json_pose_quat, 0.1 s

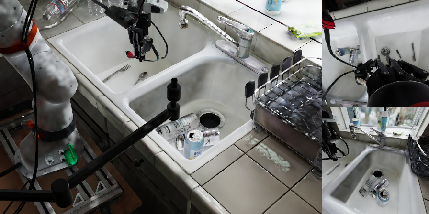R 358 68 48, -14 -14 -98, 6 99 -15, 29. Camera -201 -838 832, 42 58 -70, 81 -58 0
{"arm": {"position": [0.358, 0.068, 0.048], "rotation": [0.068, -0.035, -0.994, 0.072], "gripper": 0.029}}

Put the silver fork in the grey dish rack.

{"arm": {"position": [0.366, 0.145, -0.011], "rotation": [0.040, -0.013, -0.999, 0.033], "gripper": 0.030}}
